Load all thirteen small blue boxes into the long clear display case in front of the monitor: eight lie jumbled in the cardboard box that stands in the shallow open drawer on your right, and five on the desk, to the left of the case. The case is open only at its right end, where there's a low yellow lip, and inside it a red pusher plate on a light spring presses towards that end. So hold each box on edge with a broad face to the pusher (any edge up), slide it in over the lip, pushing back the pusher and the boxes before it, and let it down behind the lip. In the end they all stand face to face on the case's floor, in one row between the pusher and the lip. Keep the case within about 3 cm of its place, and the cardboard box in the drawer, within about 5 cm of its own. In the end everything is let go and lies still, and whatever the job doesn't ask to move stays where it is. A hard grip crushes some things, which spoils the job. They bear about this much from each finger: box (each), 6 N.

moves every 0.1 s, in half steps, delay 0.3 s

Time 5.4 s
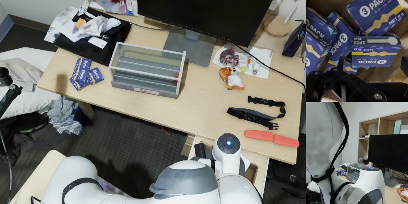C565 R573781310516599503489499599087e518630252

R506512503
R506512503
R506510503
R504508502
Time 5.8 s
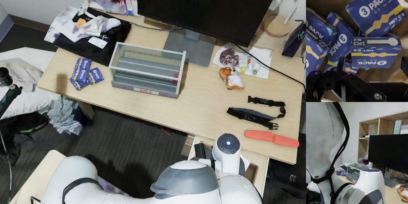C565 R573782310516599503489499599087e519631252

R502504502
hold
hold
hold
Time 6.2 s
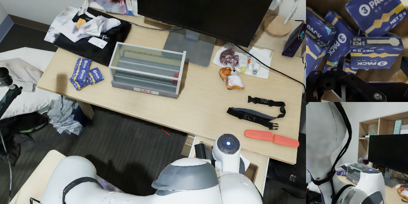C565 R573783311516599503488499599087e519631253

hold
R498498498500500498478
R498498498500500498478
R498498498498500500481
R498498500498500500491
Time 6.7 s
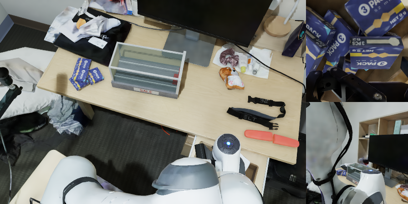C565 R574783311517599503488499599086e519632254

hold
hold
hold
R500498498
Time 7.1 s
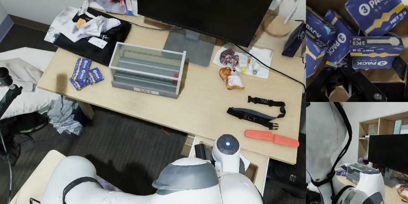C565 R574783311517598503488499599065e519632254

R500498496
R500498496
R500498496
R502478496
R506456497
R504426496
R498402496
R491420491
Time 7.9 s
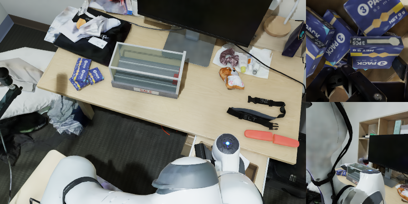C565 R574782311517598503489499599065e518630254

R485446485
R481472484498496504500
R483490488500496504500
R485494491500496504500
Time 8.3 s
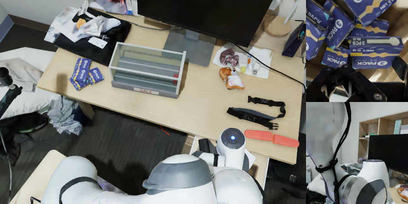C565 R576772312519598503490499599065e515625253

R491494493
R496494496
R500494500
R502496502
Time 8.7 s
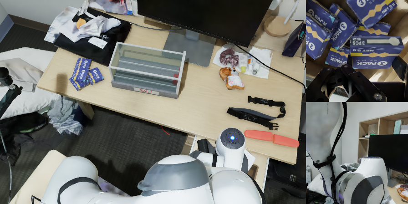C565 R574771311517598503489499599065e513622252

R502498502
hold
hold
hold
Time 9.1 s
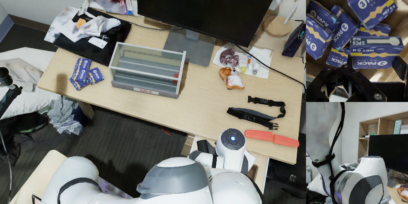C565 R574770311517598503488499599065e513622252

R503476514500500502500
R502450526
R495426556501506514500
R487412577502510526500
R480422587503512532500
R482440589505512533500
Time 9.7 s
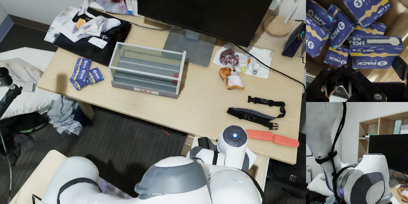C565 R574767313515599503489499599065e512621252

R491462578508512529500
R493480580509514531500
R496492588511514533500
R498500588511514533500
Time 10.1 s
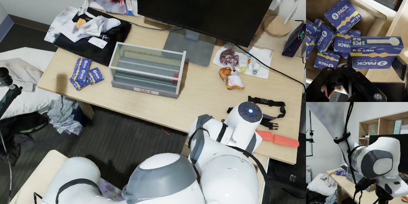C565 R569755326500600502495498600065e510617253

R500506598511516533500
R497510604511516535500
R500512598509516533500
R499514600509518535500
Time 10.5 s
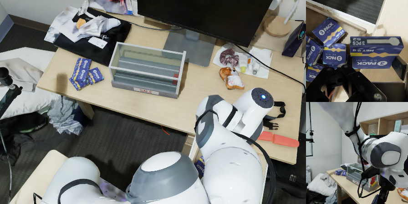C565 R564750337483598505503496600065e513621255

R499516600509520535500
R500518594509520533500
R500520596507522535500
R498520598507522537500
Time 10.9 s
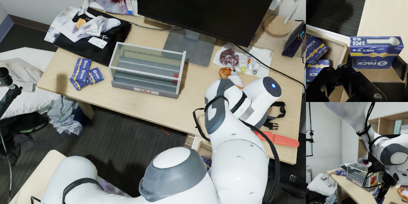C565 R559749351467594508508494599065e518629260

R502522593505522535500
R502524595505524535500
R502526597505524537500
R502528589503524534500
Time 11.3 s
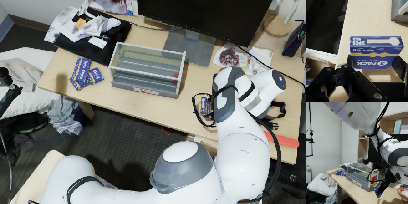C565 R555748362454588513514493599065e521637266

R504530593503524536500
R506532595501524538500
R508534589501524536500
R514542592501526536500
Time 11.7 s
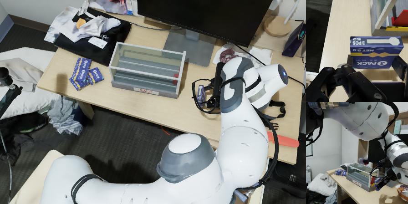C565 R551747377441578519523493597065e524649275

R519550586499530534500
R523554578499530532500
R525556558498526526500
R513556537496520518500
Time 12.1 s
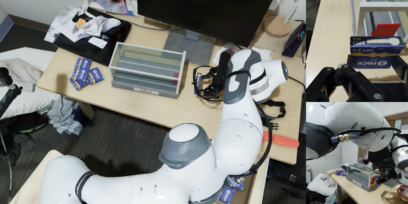C565 R549746389431568525529495596065e524659284

R504556522493514511500e481560538
R495552510493512509500
R496548502492508505500
R498550496490508503500
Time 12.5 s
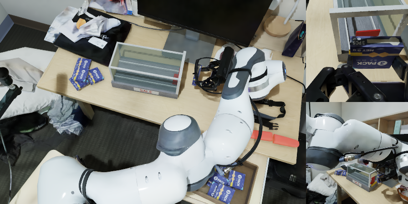C565 R548747399426560531535496593065e521670294

R501550494490508503500
R499552494490508503500
R499554492490508503500
R499556492490508503500
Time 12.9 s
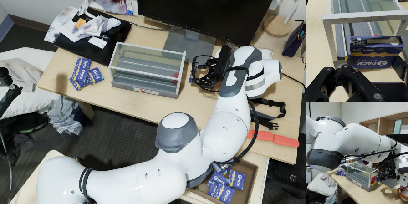C565 R545747403425558531535495593065e520672296

R503554490490508503500e493516509
R507552489490508501500e495516510
R513552485488508499500
R519548484490506497500
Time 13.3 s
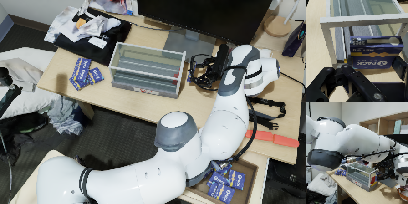C565 R543748404423556531535496594065e519672297

R522544482490506495500
R522544482490506495500
R517538485492506497500
R512526495494506497500
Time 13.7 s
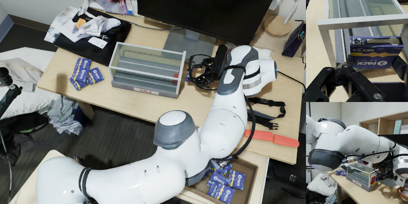C565 R542750404423556531536498593065e519673298

R506516503
R501508508
R497504508
R498502504
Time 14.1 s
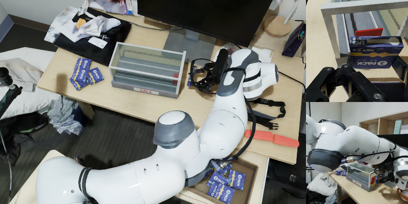C565 R544754401424558530537500593065e519674298

hold
hold
hold
hold
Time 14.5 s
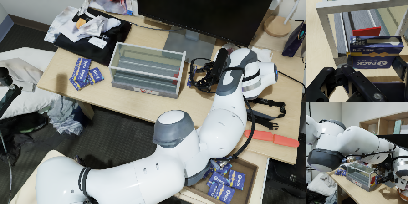C565 R544754402425559530538501593065e519674298

hold
hold
hold
hold
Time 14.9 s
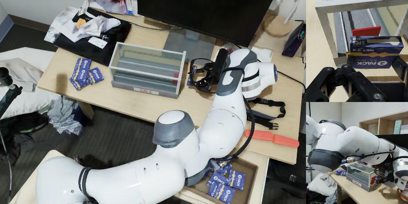C565 R544755402425559530538501592065e519674298

hold
R496498502
R475506510502494502500
R456514516502488502500
R440520523500484502500
R430526524500480500500
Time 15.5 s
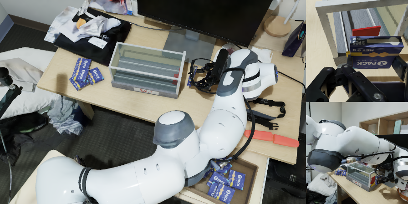C565 R544754402425558531538500592065e518674299

R432520518500476498500
R441512509500474496500
R454506500500476496500
R464502497500478498500
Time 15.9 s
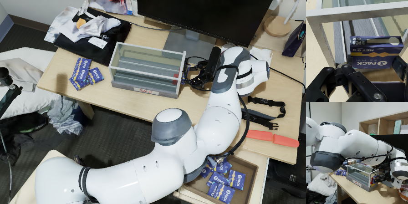C565 R534757407422557527533501594065e517676301

R477500492500482498500
R489508491500486498500e484502523
R495514490500490498500
R501520490500494498500e491504513
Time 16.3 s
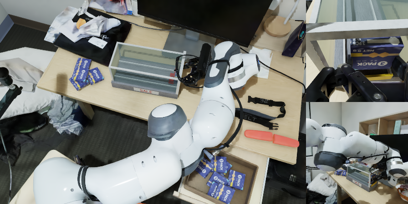C565 R528758408421557521526501597065e515676304

R501518490
R503518492500498498500
R505520494
R504520496
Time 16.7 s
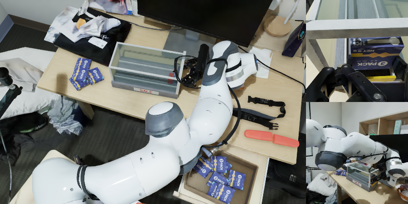C565 R527760408420557519524501597065e513677306

R504516500
R502512502e495500508
R502508502e495496508
R502506502e495494508
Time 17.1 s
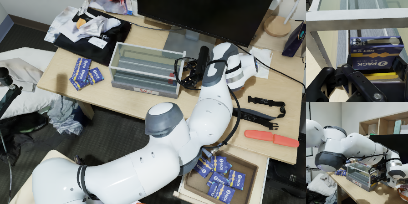C565 R528762407420557519525502597065e513678306

R502506500e495494506
R500506500e497492506
Re498492504
hold
